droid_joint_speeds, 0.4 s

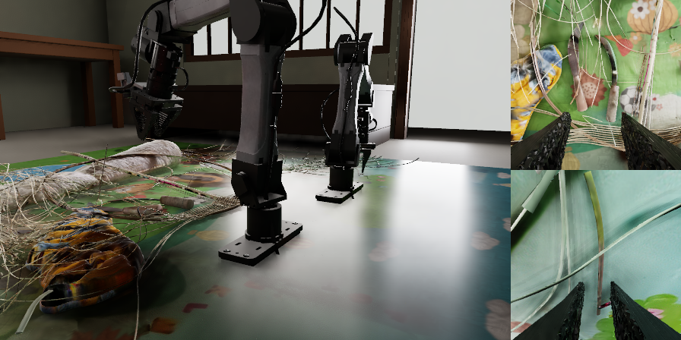R joints -81 107 66 -52 0 -11, 45 -517 13, -1 5 -100, -95 -32 -1, 30. L joints -13 86 79 -64 -4 -15, 326 152 183, 34 0 -94, 4 -100 1, 52. Camera -342 826 277, 50 -85 -19, -86 -51 0

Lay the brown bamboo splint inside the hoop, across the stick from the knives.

[-0.01, 0.00, 0.00, -0.01, -0.01, -0.01, 0.70, 0.01, -0.03, 0.00, -0.01, -0.01, 0.00, 0.43]
